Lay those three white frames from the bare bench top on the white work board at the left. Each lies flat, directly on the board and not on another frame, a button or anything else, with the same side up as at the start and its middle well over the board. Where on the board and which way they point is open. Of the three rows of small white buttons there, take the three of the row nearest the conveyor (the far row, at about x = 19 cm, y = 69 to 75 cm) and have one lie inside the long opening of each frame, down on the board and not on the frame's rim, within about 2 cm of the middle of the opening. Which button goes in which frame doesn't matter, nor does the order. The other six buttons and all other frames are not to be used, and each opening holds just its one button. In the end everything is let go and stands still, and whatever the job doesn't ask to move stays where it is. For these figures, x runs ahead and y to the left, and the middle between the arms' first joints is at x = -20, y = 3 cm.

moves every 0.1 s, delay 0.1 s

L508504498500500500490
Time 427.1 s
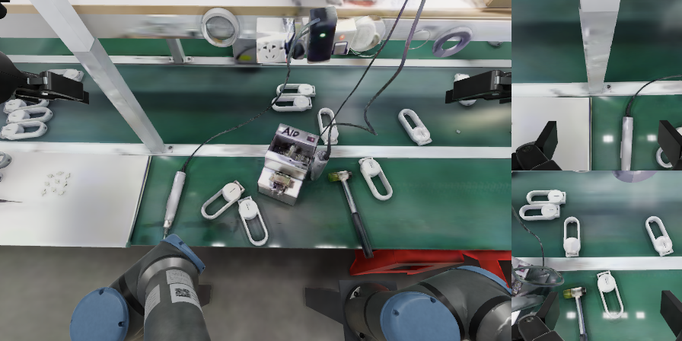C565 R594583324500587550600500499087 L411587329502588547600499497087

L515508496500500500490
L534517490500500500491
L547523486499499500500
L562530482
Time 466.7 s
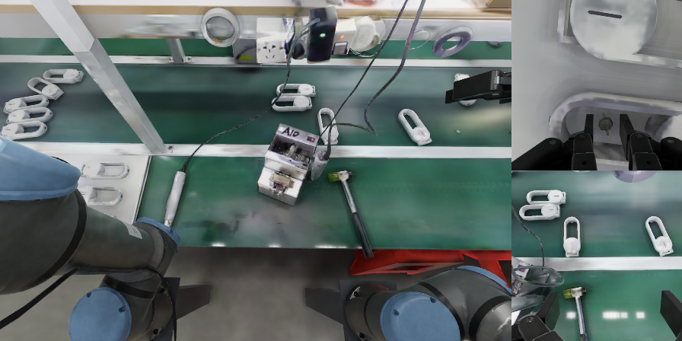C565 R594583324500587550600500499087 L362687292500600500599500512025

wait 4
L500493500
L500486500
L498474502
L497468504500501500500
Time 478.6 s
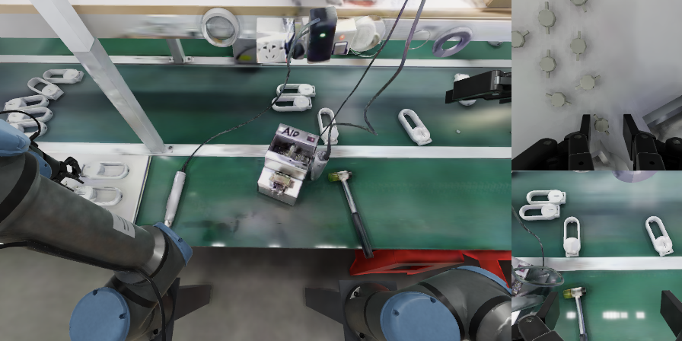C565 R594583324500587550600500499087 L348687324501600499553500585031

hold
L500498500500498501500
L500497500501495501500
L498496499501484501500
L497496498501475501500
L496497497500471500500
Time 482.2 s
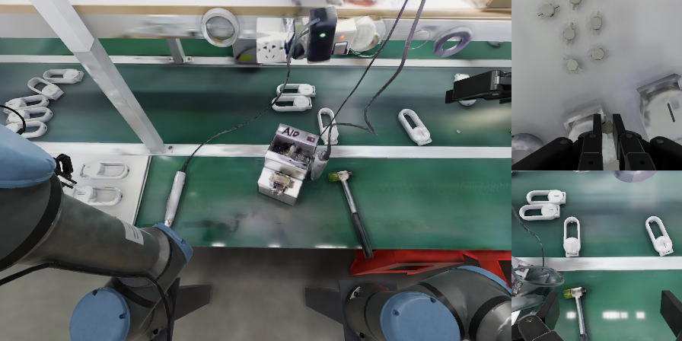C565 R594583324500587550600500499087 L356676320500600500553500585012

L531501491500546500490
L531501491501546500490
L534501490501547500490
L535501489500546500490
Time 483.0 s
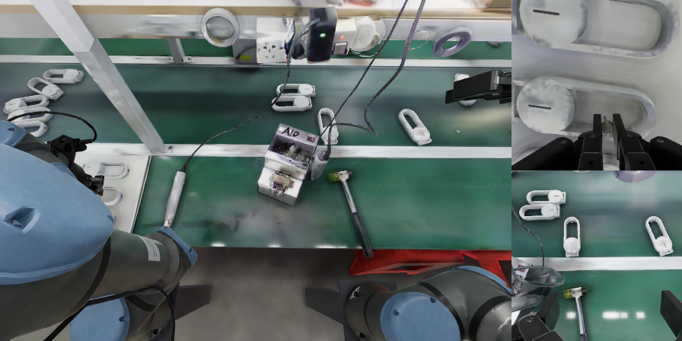C565 R594583324500587550600500499087 L377678314501600500599499510012

hold
hold
hold
hold
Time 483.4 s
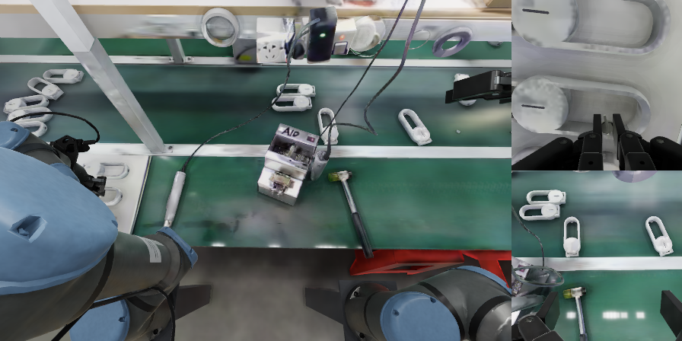C565 R594583324500587550600500499087 L377677314501600499599499510012

L500507500
L500515500
L501522500
L501523500
L501518500
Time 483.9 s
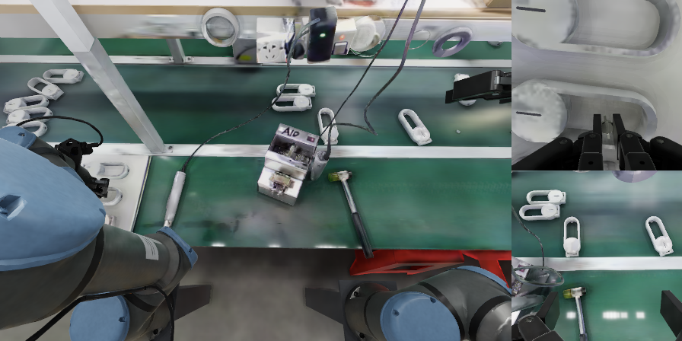C565 R594583324500587550600500499087 L376683314500600500599500510012

L501514499
L501507499500500500514
L501504499500500500511
L501501499500500500511
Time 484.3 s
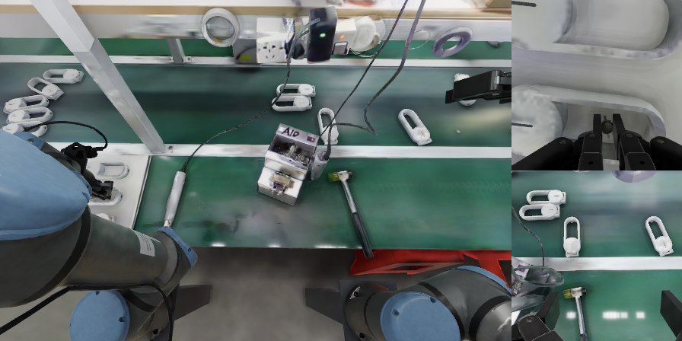C565 R594583324500587550600500499087 L377687314500600500599500510021

hold
hold
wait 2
L500492500
L500484500
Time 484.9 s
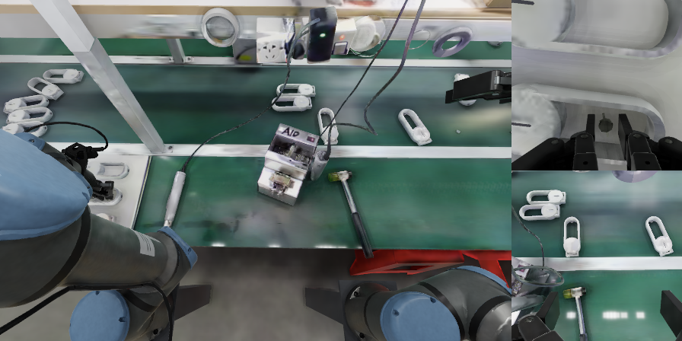C565 R594583324500587550600500499087 L377687314501600500599499510022

L496473502500499500500
L493468503500498500500
L475474509500487501500
L461484514500477501500
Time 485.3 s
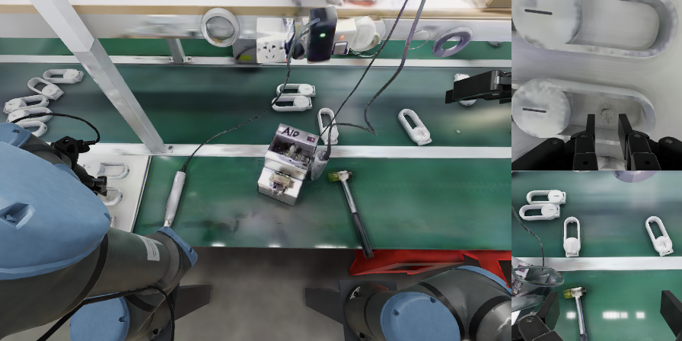C565 R594583324500587550600500499087 L374676315500600500599500514022

L447498519500464500500
L445503520500458500500
L444507520500453500500
L446506520500453500500
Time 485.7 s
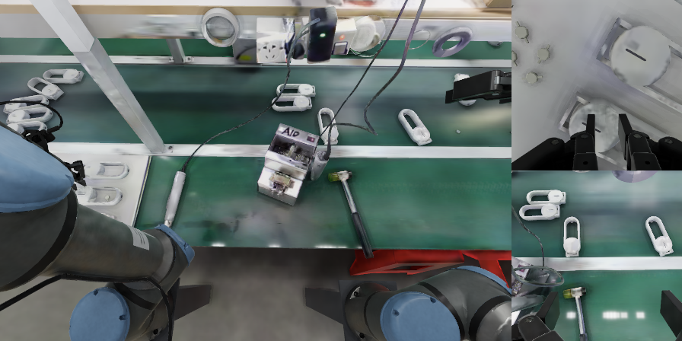C565 R594583324500587550600500499087 L355676322500600500580500560022

L446507519500453500500
L445507520500454500500
L444508520500458500500
L445507520500463500500
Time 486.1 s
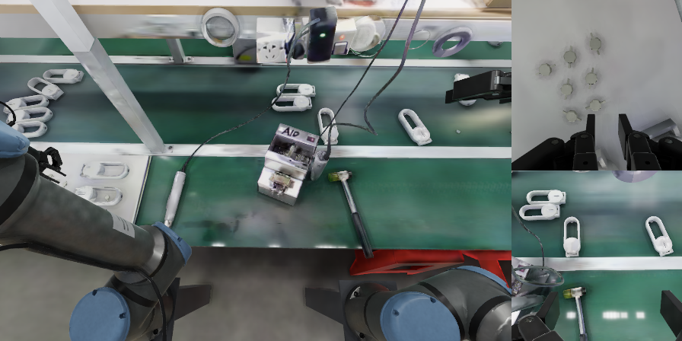C565 R594583324500587550600500499087 L334679329500600500533500594022

L458506515500476500500
L471504510500487500500
L487503504500497499500
L494501502
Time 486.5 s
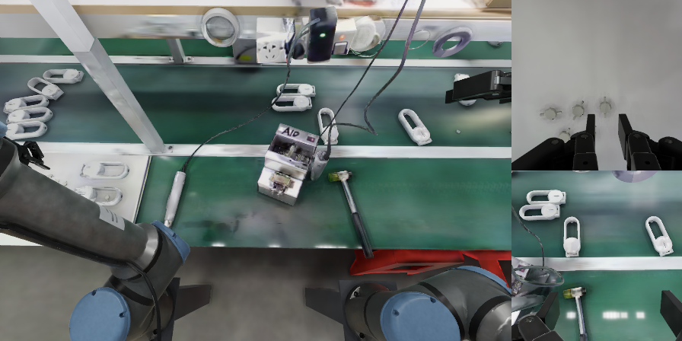C565 R594583324500587550600500499087 L323680334500600500512500599022

L500501500
hold
hold
L500507500
L500513499
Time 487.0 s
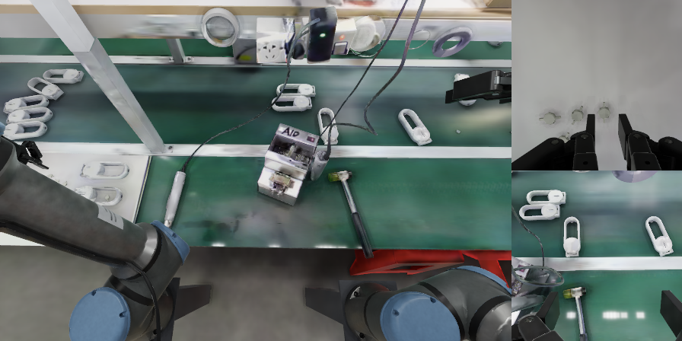C565 R594583324500587550600500499087 L322681334500600500512500599022

L500516499
L501515499
L501511500
L501509500
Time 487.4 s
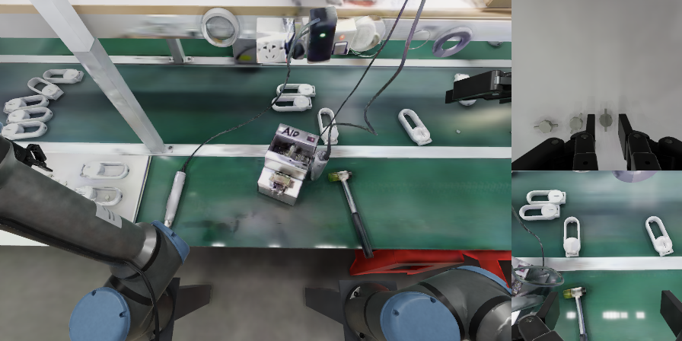C565 R594583324500587550600500499087 L322686334500600500512500599022

L500506500
L500505500
L500503500499500500481
L501501500499500500481
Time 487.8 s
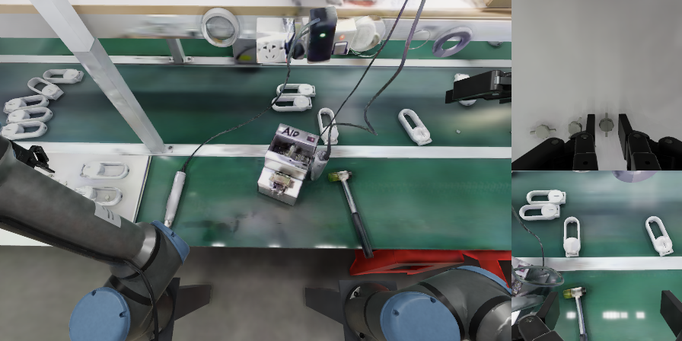C565 R594583324500587550600500499087 L322687334500600500512500599021

L501501500500500500482
L500500500500500500492
L500500501500500500492
L500500500500500500492
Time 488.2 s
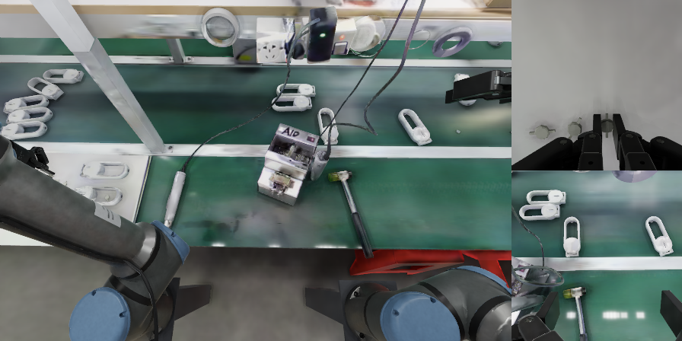C565 R594583324500587550600500499087 L322688334500600500512500599012

hold
hold
hold
hold
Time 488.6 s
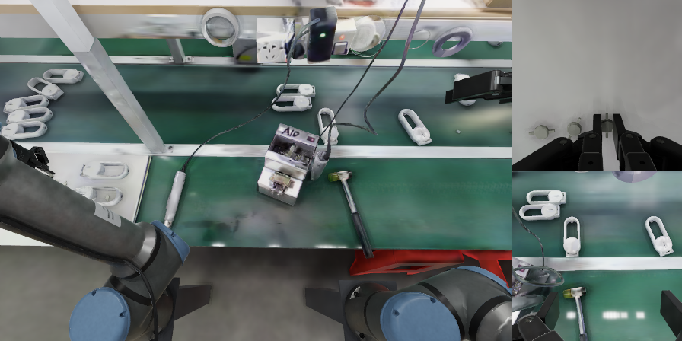C565 R594583324500587550600500499087 L322688334500600500512500599012

L500491500
L500483500
L508470501500508501490
L516465501500516501490
L538472503500531501490
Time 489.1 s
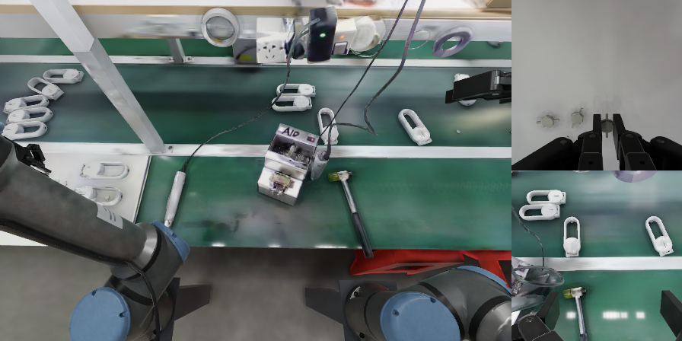C565 R594583324500587550600500499087 L325679334500600500520500598012

L553485504500539500490
L564497505500547500490
L562499504500548500490
L563501504500549500490
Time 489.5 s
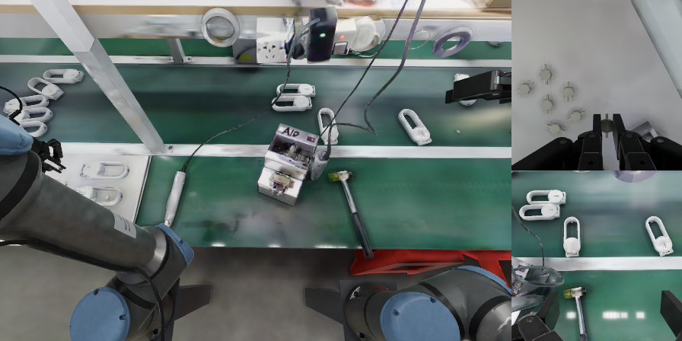C565 R594583324500587550600500499087 L345676335500600499568500573012

L563501505501549500490
L564502505501544500490
L564502505501540500490
L549501504500526501490
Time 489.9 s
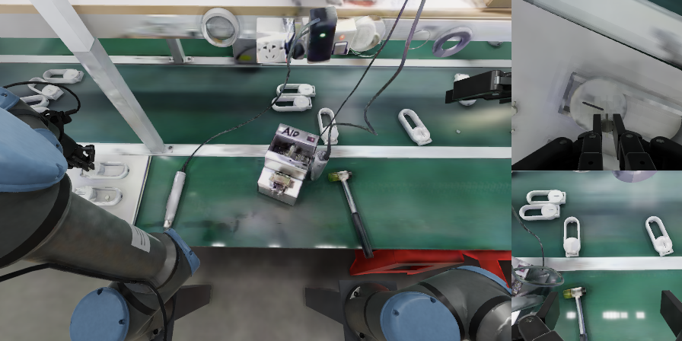C565 R594583324500587550600500499087 L369677336500600500597500525012

L534500503500515501490
L515500502500504500490
L507499501
hold
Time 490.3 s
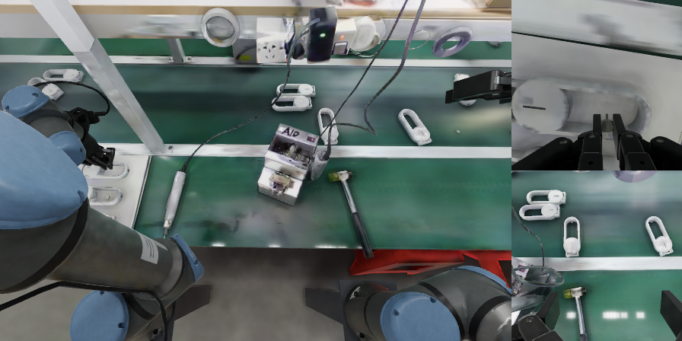C565 R594583324500587550600500499087 L378678337500600499599500512012

hold
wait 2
L499507500
L499515500
L500523500
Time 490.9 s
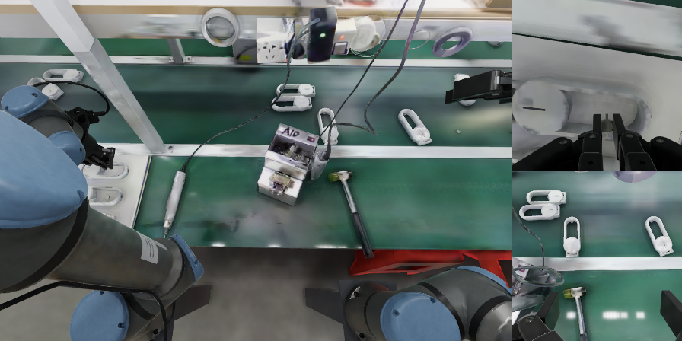C565 R594583324500587550600500499087 L377679337500600500599500512012

L501524500
L501520499
L501514499
L501507499500500500514
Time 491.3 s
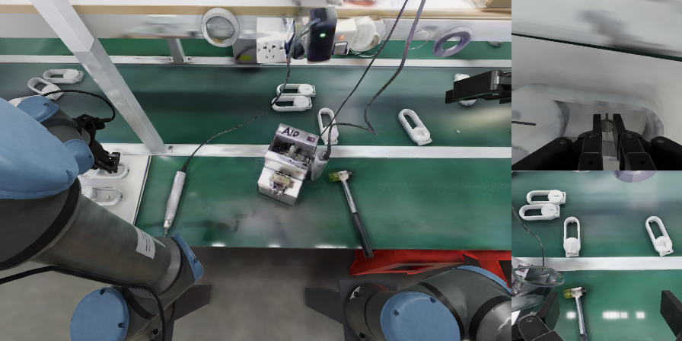C565 R594583324500587550600500499087 L377686337500600500599500512012

L501504499500500500510
L501502499500500500510
hold
hold
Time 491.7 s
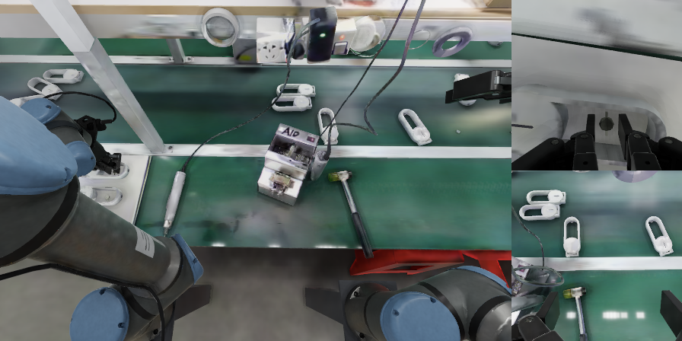C565 R594583324500587550600500499087 L377687337500600500599500512022

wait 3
L501492500
L500483500
L499460499500500500540
L498444499500500500540
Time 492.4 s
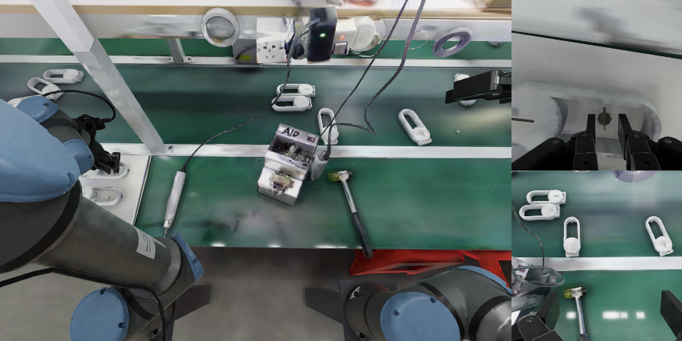C565 R594583324500587550600500499087 L378682337501600499599500512023

L495429491501500501540
L493427483501500501540
L491430476501500501537
L491436475500500500524
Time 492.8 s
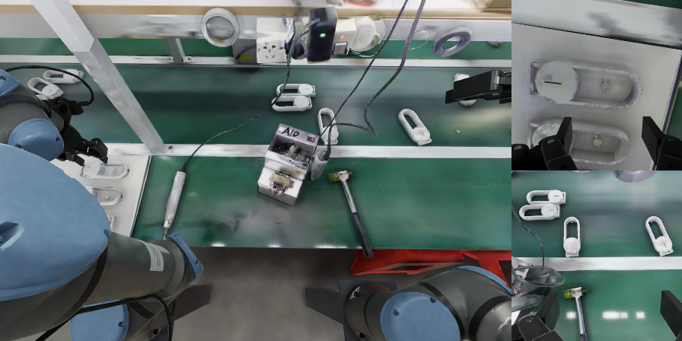C565 R594583324500587550600500499087 L376656332500600500599500512077

L492453480500500500510
L494467486
L497485494
L499492498
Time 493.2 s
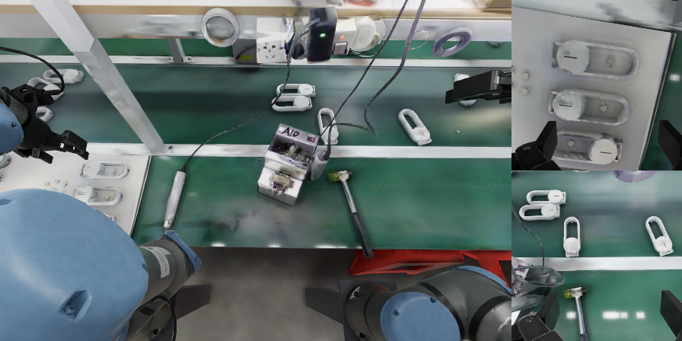C565 R594583324500587550600500499087 L374644326500600500599500512088

L500498500
hold
hold
hold
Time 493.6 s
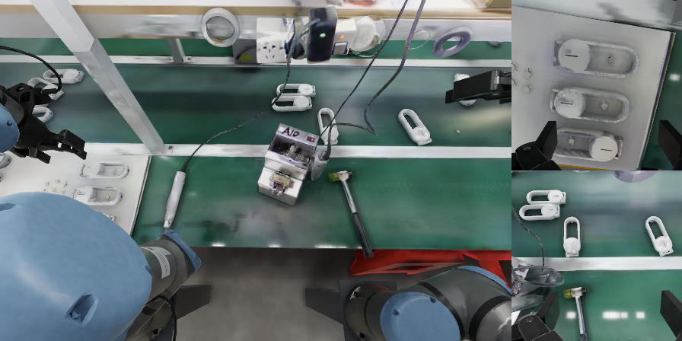C565 R594583324500587550600500499087 L373643326500600500599500512088

hold
hold
hold
hold
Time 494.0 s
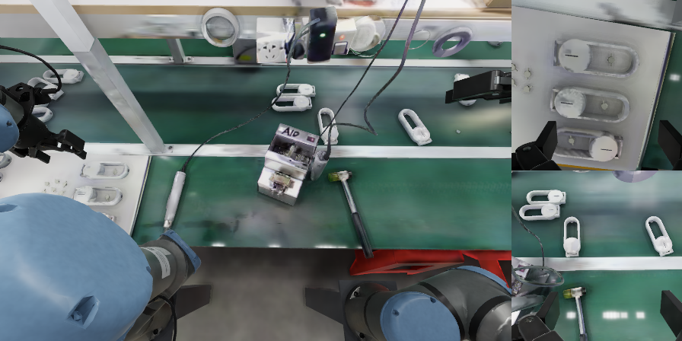C565 R594583324500587550600500499087 L374643326500600500599500512088

hold
hold
hold
hold
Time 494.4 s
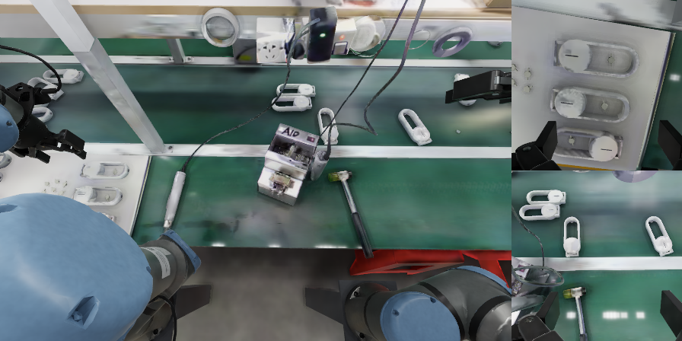C565 R594583324500587550600500499087 L374643326500600500599500512088

done
